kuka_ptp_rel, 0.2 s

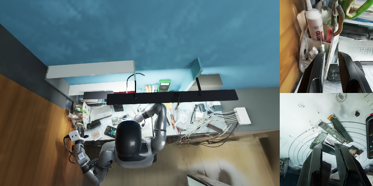R joints -111 -30 108 -27 -32 -13 48, 183 18 76, 18 16 -97, -69 72 0, 16. L joints 37 25 71 -40 -54 44 -20, 149 363 159, 90 22 -37, 24 -97 1, 17. Camera -25 -38 1046, 42 -2 -91, -6 -100 -1

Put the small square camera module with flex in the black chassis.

R: PTP_REL {A1 -0.07, A2 0.01, A3 0.00, A4 -0.26, A5 0.08, A6 0.17, A7 0.11}
R: GRIP(14.9)
L: GRIP(16.6)
